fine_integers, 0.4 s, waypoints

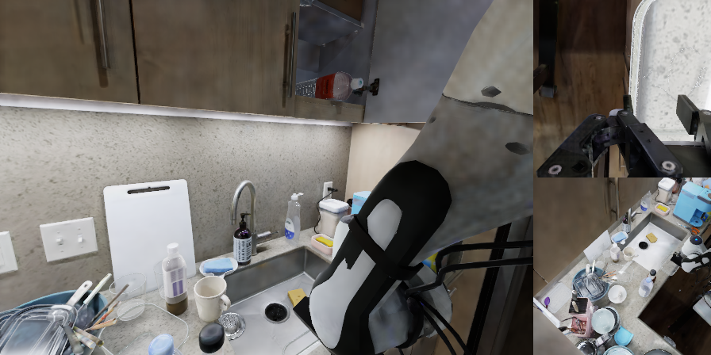R 421 145 61, 5 -8 -100, 98 18 3, 48. Camera 165 462 540, 89 -41 -21, -41 -91 3
42079,14484,6056,19495,23458,-470,4848

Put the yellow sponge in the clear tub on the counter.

57142,9211,8156,13060,26477,-271,8820
